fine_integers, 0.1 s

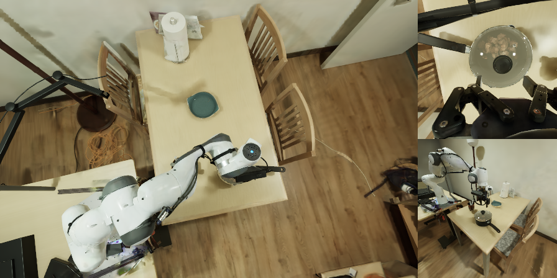R 709 135 220, 2 1 -100, -100 7 -2, 81. Camera 509 37 1368, 7 22 -97, 96 -27 1
70949,13474,21998,-21311,22802,-127,8068

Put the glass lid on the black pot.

70134,13216,22025,-21552,22860,8,8045
